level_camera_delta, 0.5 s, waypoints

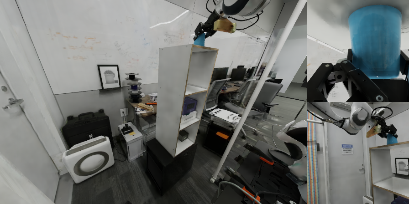R 304 -133 772, -24 61 75, -95 1 -31, 66. Camera 218, 1 40 92, 100 -3 0

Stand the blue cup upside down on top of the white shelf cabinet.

R501503499499500500522
